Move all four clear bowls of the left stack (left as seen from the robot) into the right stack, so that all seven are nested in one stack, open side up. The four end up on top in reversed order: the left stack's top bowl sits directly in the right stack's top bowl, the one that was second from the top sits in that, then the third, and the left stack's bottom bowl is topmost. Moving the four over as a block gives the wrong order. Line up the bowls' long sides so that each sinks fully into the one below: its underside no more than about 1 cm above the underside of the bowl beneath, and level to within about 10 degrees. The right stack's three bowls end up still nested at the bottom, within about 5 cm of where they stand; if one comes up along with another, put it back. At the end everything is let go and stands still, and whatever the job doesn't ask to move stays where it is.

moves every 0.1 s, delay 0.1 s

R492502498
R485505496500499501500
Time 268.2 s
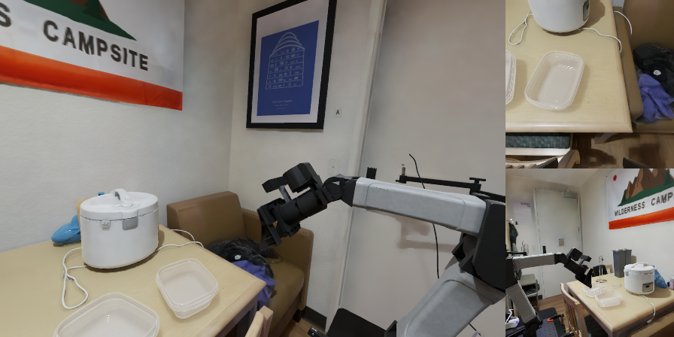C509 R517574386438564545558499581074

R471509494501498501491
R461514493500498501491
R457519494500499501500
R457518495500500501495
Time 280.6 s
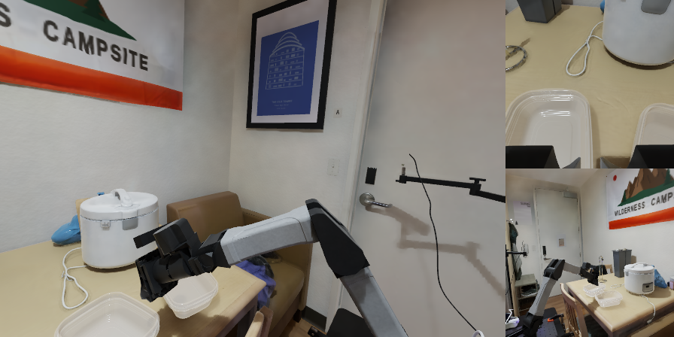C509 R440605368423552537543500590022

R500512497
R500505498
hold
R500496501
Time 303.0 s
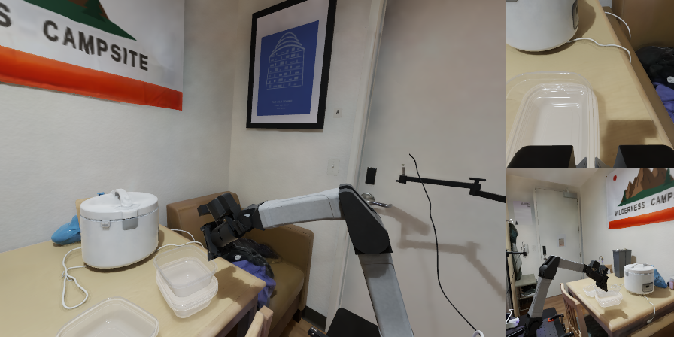C509 R473599401448562559574498567007

R498485508504502506493
R498484508504502505493
R499483508504502505493
R499483508504502505493
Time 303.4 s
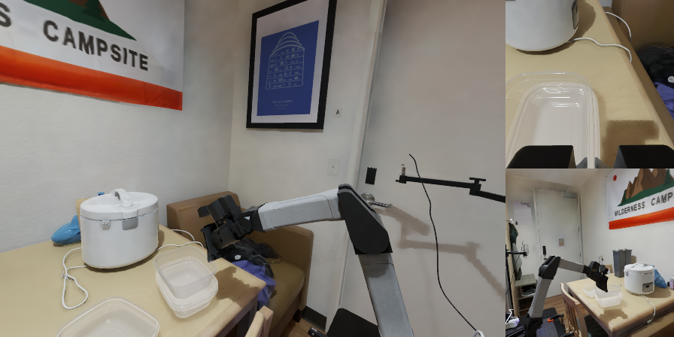C509 R473600402448561559574498567007

R499483508504502505493
R499483508504502505493
R499484507504502504493
R499487505503501503493
R499492503
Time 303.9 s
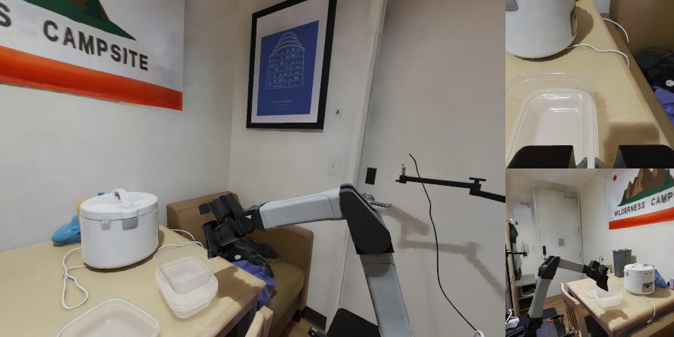C509 R473597403447558562575499566007

R500497501
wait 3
R500511500
R501521501
R501529501
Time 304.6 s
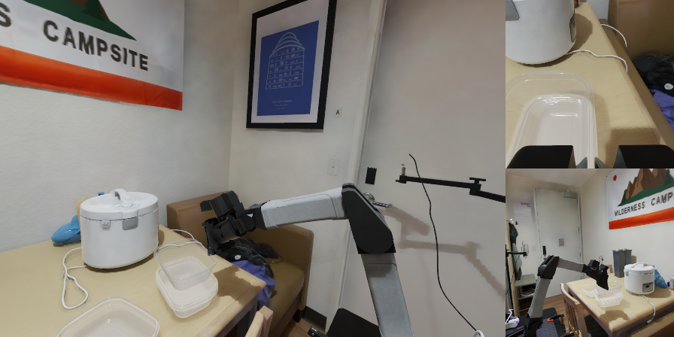C509 R472596404446556563576500565007

R502532501
R499528501
R496524502
R496523501
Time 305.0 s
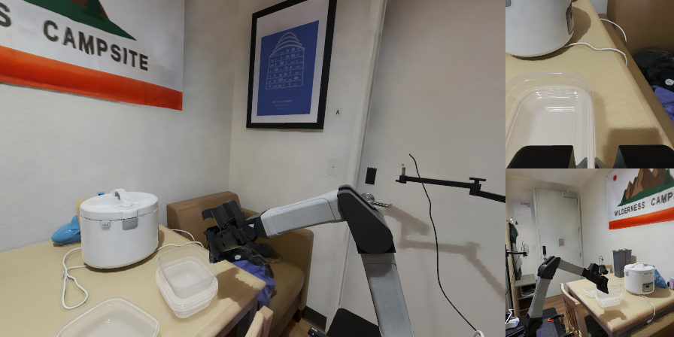C509 R474602404446556563576500565007

R497524501
R498527500
R499529500499500497493
R499531500498500497493
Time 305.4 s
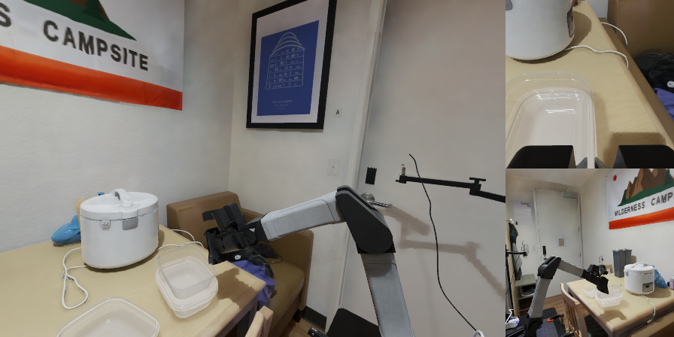C509 R473603404445554564576501565007

R500532499498500496493
R500528499498500496493
R500524499498500496493
R500521499498500497493
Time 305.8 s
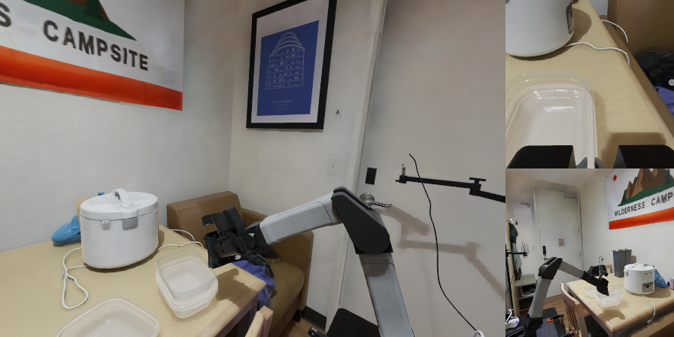C509 R473606404445554564576501565007

R500521499498500497493
R500521499498500497493
R500521499498500496493
R501520498498500496493
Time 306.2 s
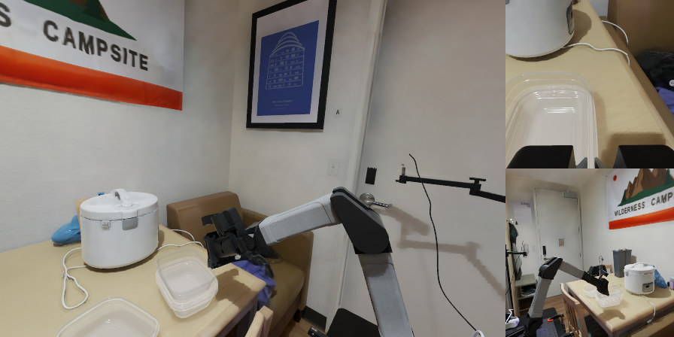C509 R473608404445555564576501565007

R502515498499500497493
R501506498
hold
hold
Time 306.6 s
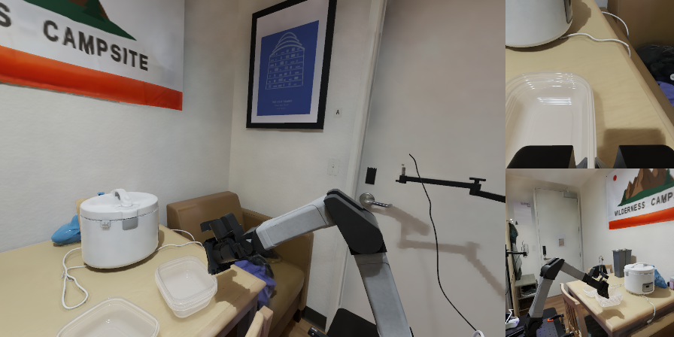C509 R473611404447557563576499565007

hold
R500498500500500500516
R500497500500500500516
R500489500500500500515
R500481500
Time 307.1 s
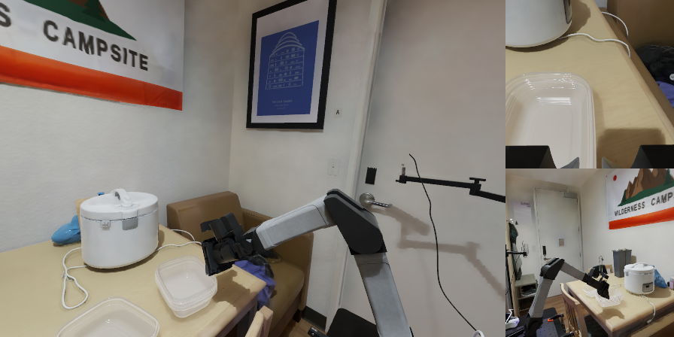C509 R473611404447557563576499565023

R497461497500498500500
R493439494500497501500
R482442483501493502500
R476456471501490503500
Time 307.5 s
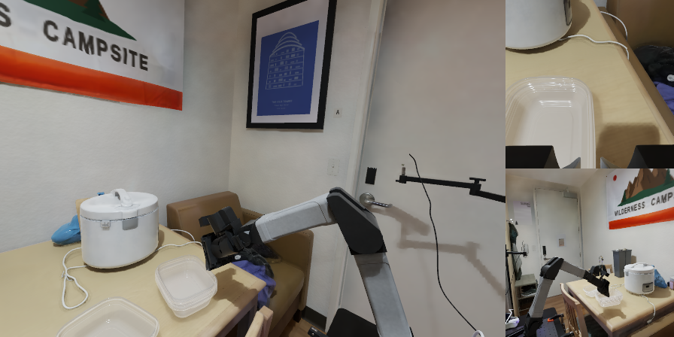C509 R472605405448558563576499565022

R473476459500487500500
R481490465499489498500
R479493468499489498500
R475496470499488499500
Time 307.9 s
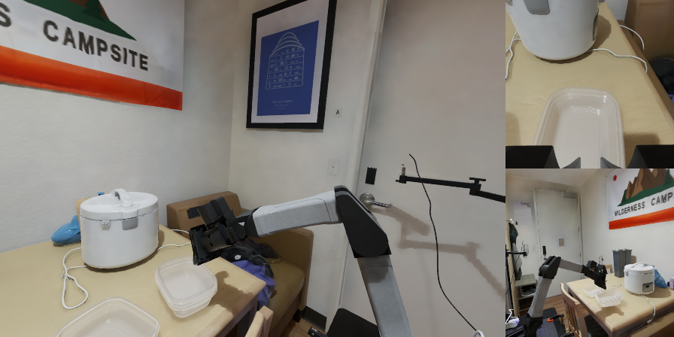C509 R464597395441555558570499572022

R470499466499487499500
R475500470498488499500
R473500466498487499500
R472498466498486499500
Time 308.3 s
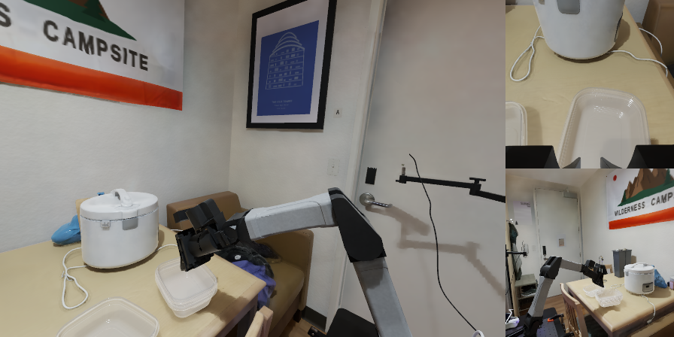C509 R457598387436555553563499577022

R468497464499486499500
R475497469499488499500
R475500467499487499500
R475504466499487498500
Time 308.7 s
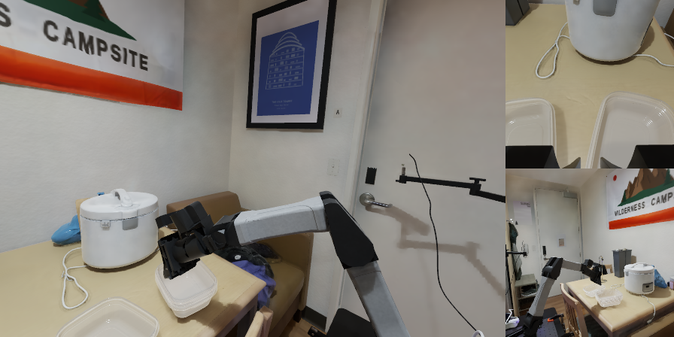C509 R449598378431555546555499583022

R471505465499486499500
R477504470499488499500
R486511477499490499500
R491515486499493499500
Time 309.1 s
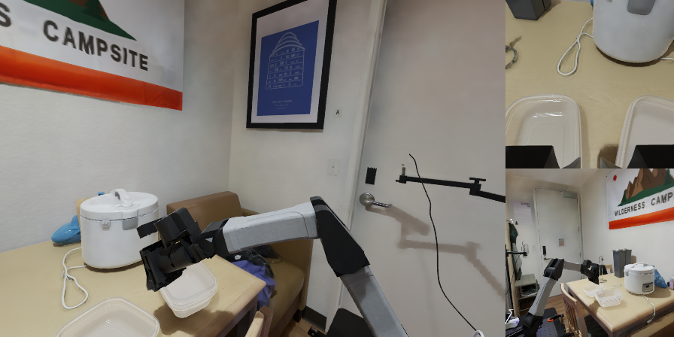C509 R442601370427556539547499588022

R492518490499495500500
R493521491499495500500
R495522491499495499500
R496516492499496499500
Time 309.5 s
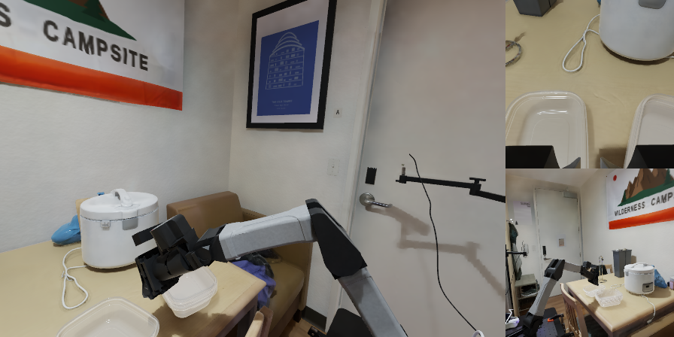C509 R441606369426556538545499589022

R495511492499496500500
R495509492499496501500
R496511492499496501500
R497514492499496500500
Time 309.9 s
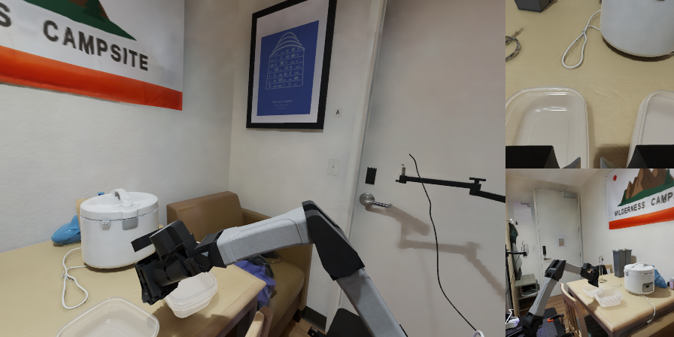C509 R440608369426556538545499589022

R497514492499496499500
R496512492499496500500
R497509492499496500500
R497506492499496500500
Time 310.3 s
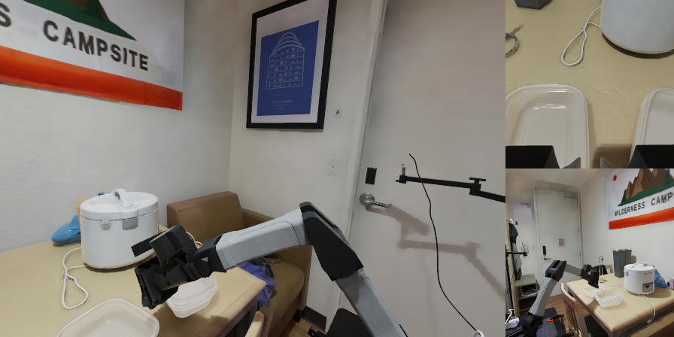C509 R440610369426556538545499589022

R497505492499496500500
R497504492499496500500
R497504492499496499500
R498505493499496499500
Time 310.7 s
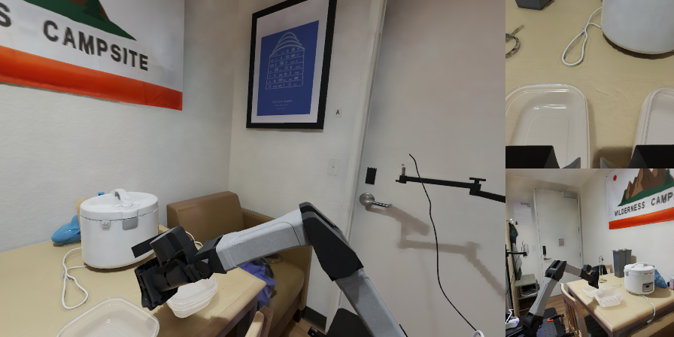C509 R440611368426556537544499590022

R499504494
R499502497
hold
hold
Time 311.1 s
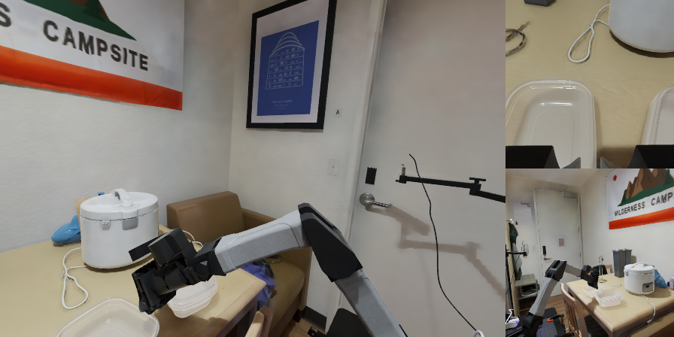C509 R439612366425556534541500591022

hold
R501503501
R501506501
R502508501
R502509500
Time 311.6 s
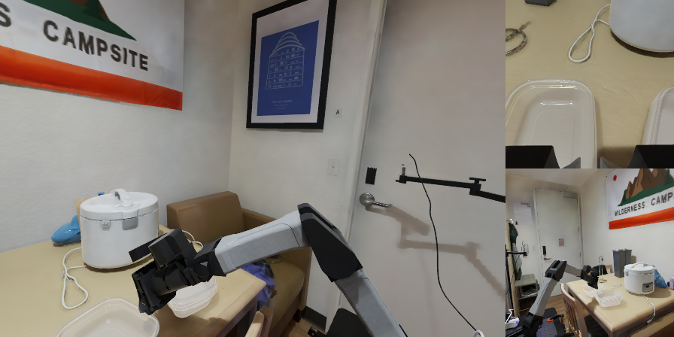C509 R439613366425556534541500591022

R501510500
R501509500
R500506500
R500503500
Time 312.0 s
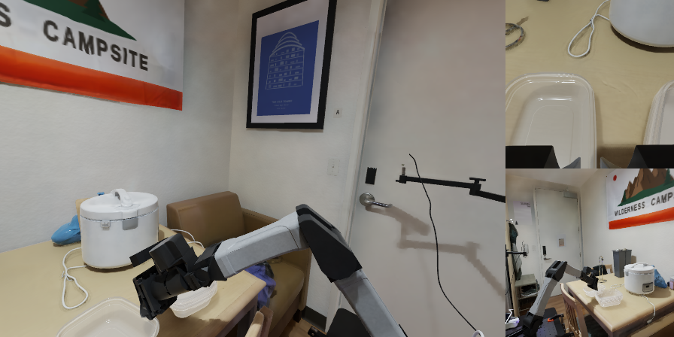C509 R440616366425557534541499591022

hold
R499498501
hold
hold
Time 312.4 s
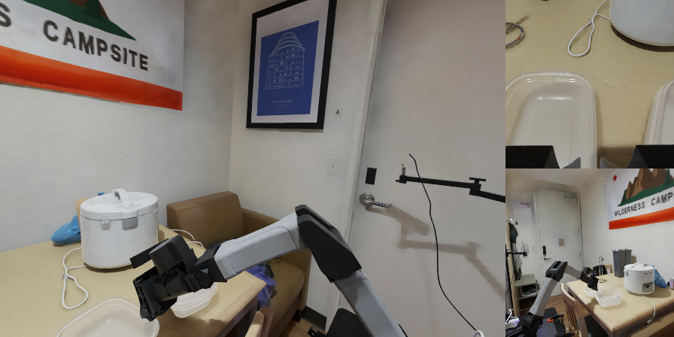C509 R440616366425557534541500591022

R500499500500501500478
R500499500500501500478
R500500500500501500491
R500500501500501500493
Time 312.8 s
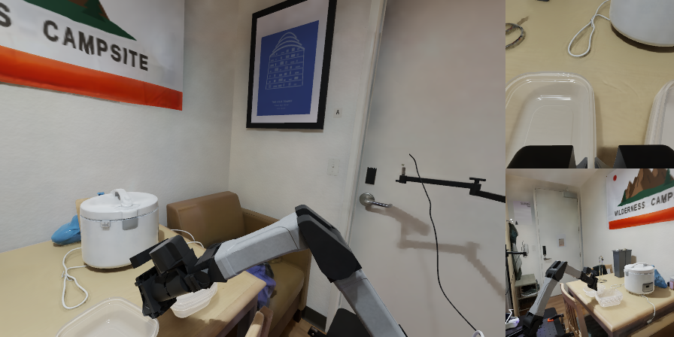C509 R440616366425557534541500591007

R500500501500501500493
R500500500500501500493
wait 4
R500492501
R500484501
R500464501
R500444501
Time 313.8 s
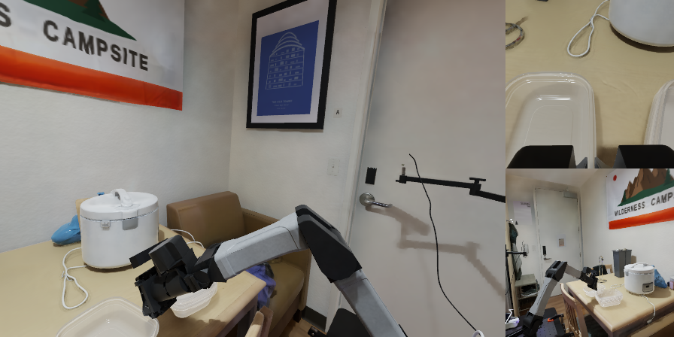C509 R440615366426557534541499591007

R500424501
R501413500
R515420512500504502493
R529433523500508501494
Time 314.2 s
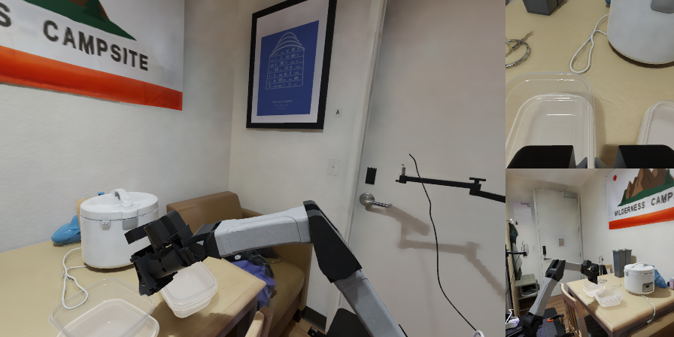C509 R437599367425556535542499591007

R541459533499511499494
R544473540499513499494
R544481546499515500494
R533484533500511500494
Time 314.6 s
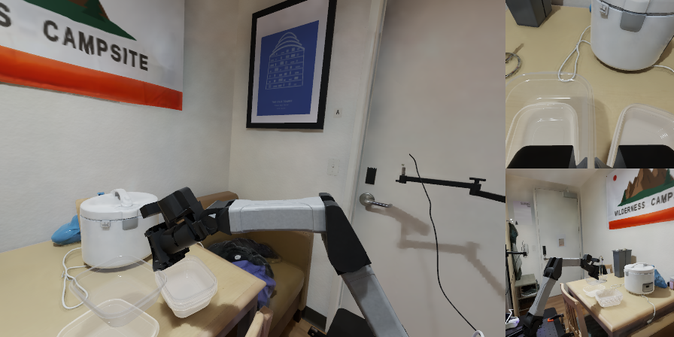C509 R445589374429557541549499587007

R530483529500510502494
R530481529500510503494
R535479533500512504494
R526474529501510506494
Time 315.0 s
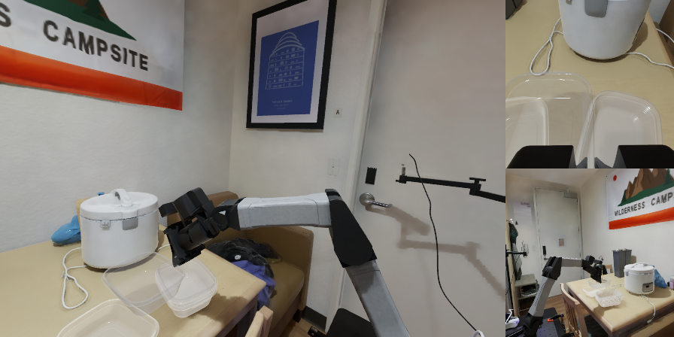C509 R454592383436561547558497582007

R527472533502511507494
R528473533502511507494
R530475534501512507494
R524475530502510507494
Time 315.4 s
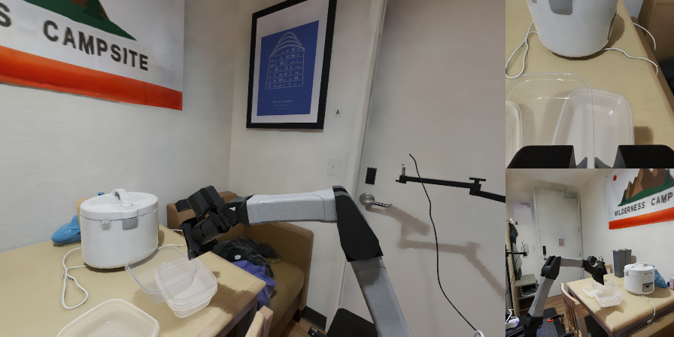C509 R462592392442561554566496575007

R521480527502509507494
R517484521502507507494
R516487518502506507494
R514486518502506507494
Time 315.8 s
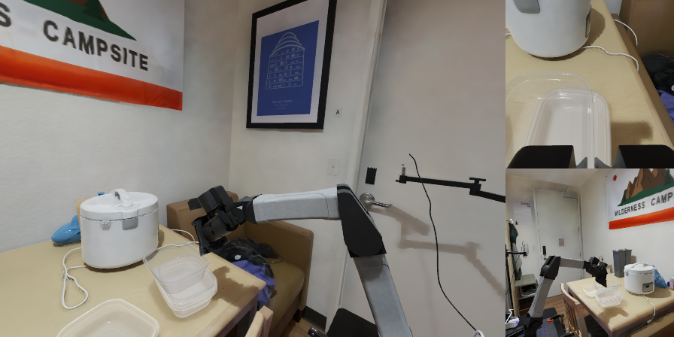C509 R468594399447561558572496570007

R512483517503506507494
R509479514503505507494
R508481511503503507494
R506483508502502506494
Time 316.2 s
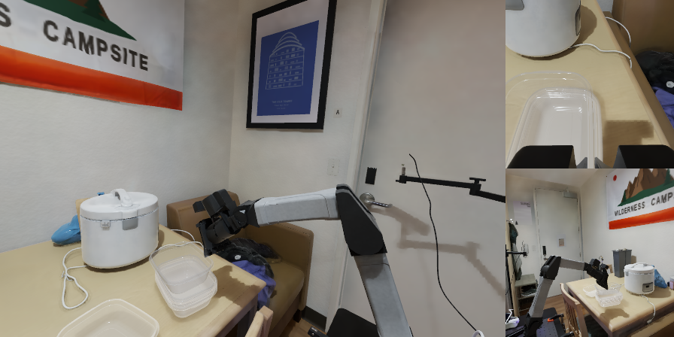C509 R470596402448561561574496567007

R506486507502502506494
R506488507502502505494
R506490507502502505494
R507489506502502504494
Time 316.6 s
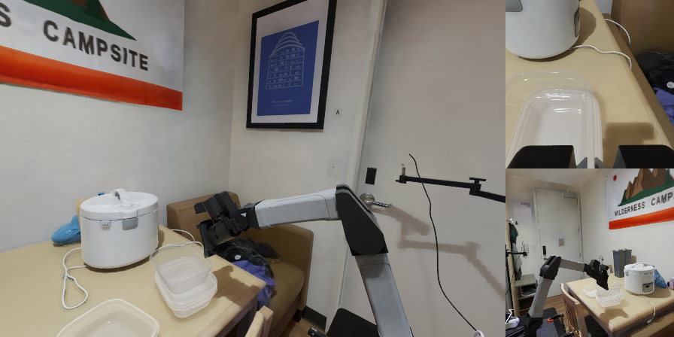C509 R470597402448559561575498566007

R507487506501502503494
R507486506501502503494
R507485506501501503494
R507486506501501503494
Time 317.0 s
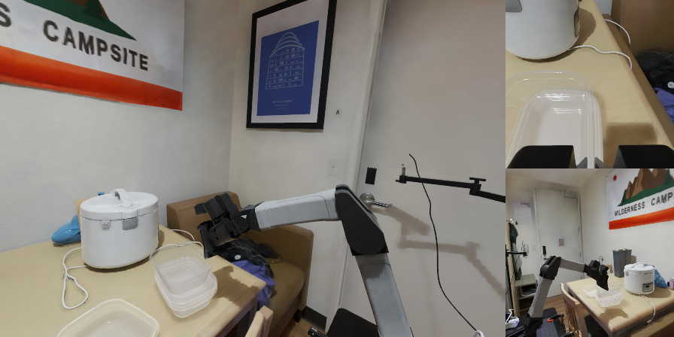C509 R470598402447559562575498566007

R507486506501501503494
R506486505501501503494
R503487503
R500490500
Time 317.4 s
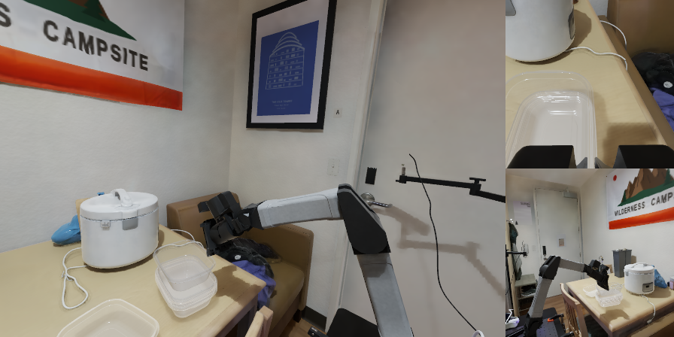C509 R472596404448558563576499565007

R499495498
R498500498
R498502498
R498502498
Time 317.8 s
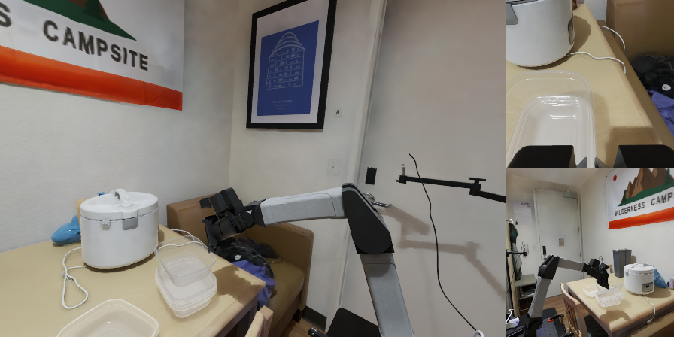C509 R472594404447557563576499565007

R498502498
R498501499
R498501499
R498500500
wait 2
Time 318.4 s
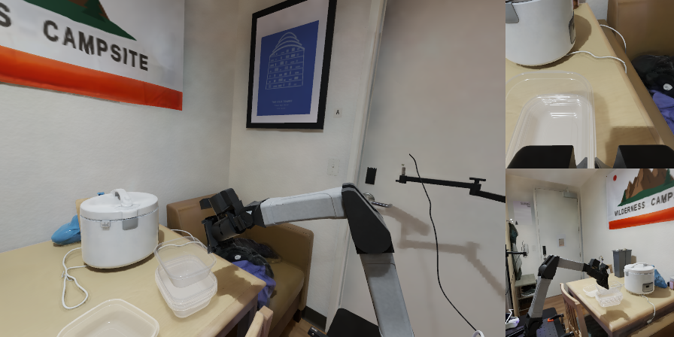C509 R472594404447557563576500565007

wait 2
R500506500
R500512501
R501522501
R502528501
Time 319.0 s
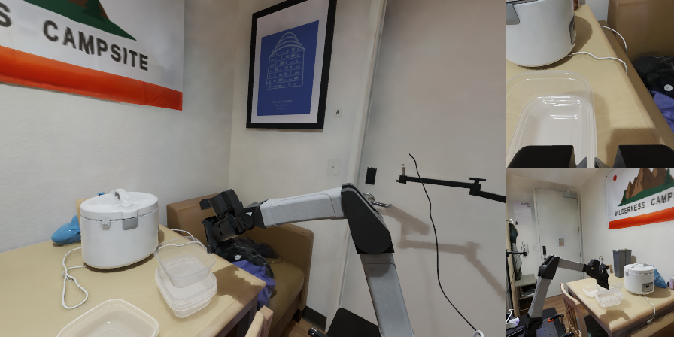C509 R472595404446556563576500565007

R501529501500499499494
R499525502
R498521504
R498519504
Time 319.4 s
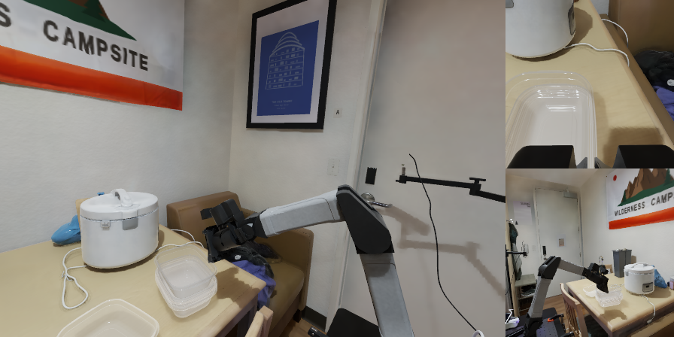C509 R473602403446556562576501566007

R499520504
R500520504
R501521504499500497494
R502522503499500497494
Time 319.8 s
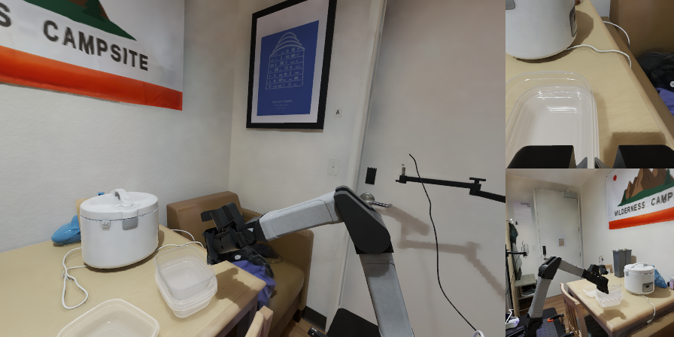C509 R472603404444555563575501566007

R502524503499500497494
R502523503499500496494
R502521503499500496494
R502518503499500496494
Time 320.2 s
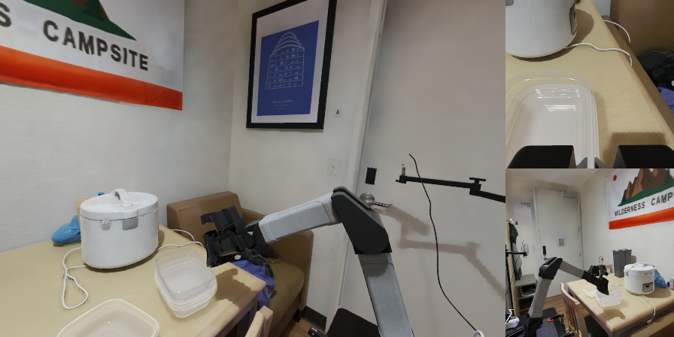C509 R472605404444555563575502566007

R502516502499500497494
R502516502499500497494
R503516502499500497494
R503514502499500496494
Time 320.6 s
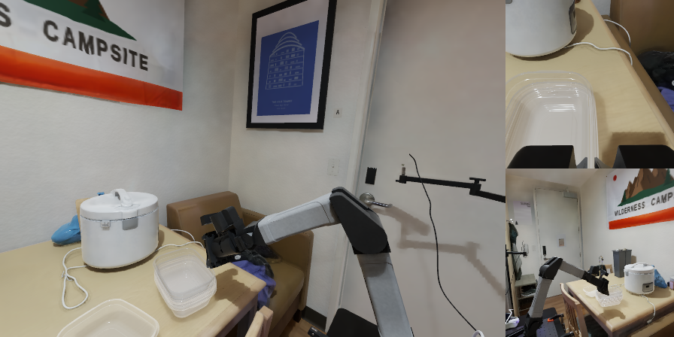C509 R472607404445555563575501566007

R503510501500500497494
R502504500
hold
hold
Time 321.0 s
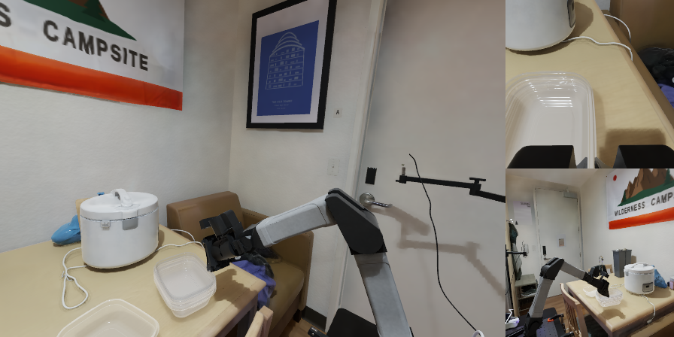C509 R472609404445556562575500566007

hold
hold
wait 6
R502500500500500499516
R501498500500500499516
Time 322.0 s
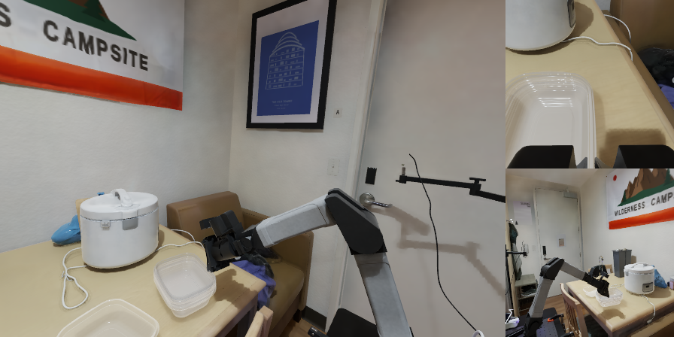C509 R472610404445556562575500566007

R501490500500500499515
R500481500
R496460498
R491437497500499504500
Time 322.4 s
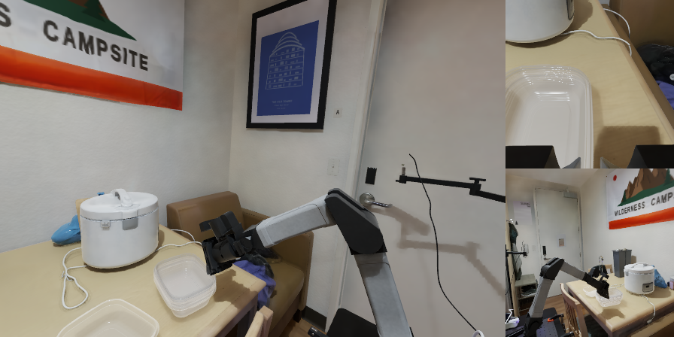C509 R474611404448559561575497566022

R478437487501495506500
R472449476501492507500
R469468463500489504500
R467482457499487502500
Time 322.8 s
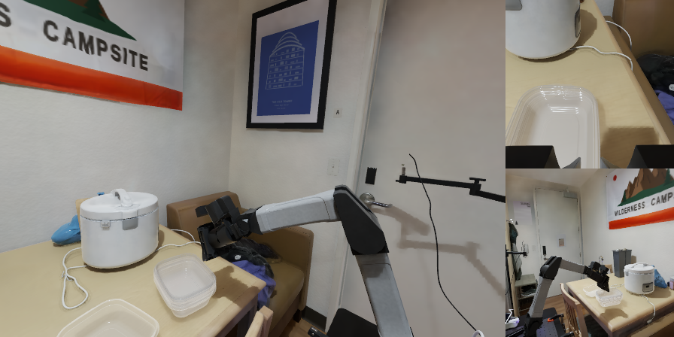C509 R469599402445557561573498569022

R464486458499487503500
R462489462499487503500
R471494474499490503500
R471496473498490502500
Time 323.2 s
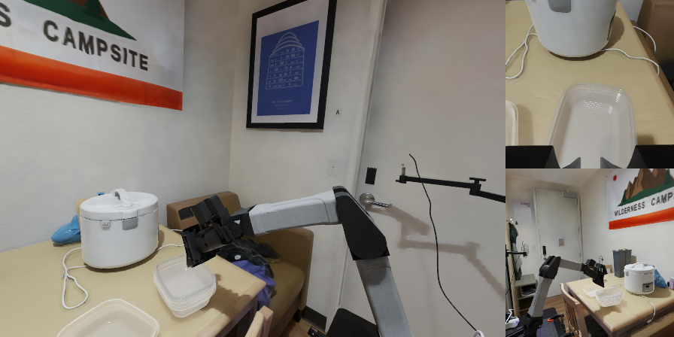C509 R460597389438557554564497577022

R469494470498489503500
R463492465498488504500
R469491469498489504500
R469492467498489503500
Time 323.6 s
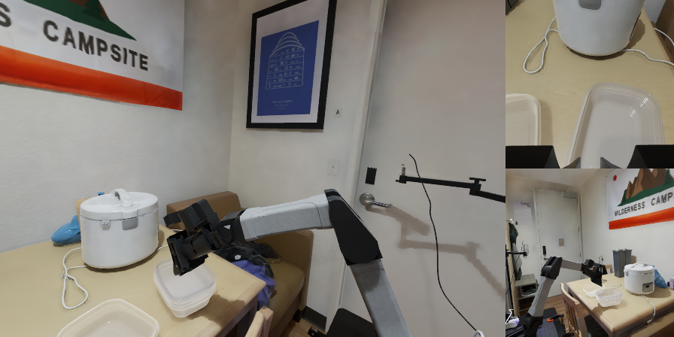C509 R453598382434558548557497582022

R468493467498489503500
R464494465498488503500
R471494470498490503500
R479503475498492502500
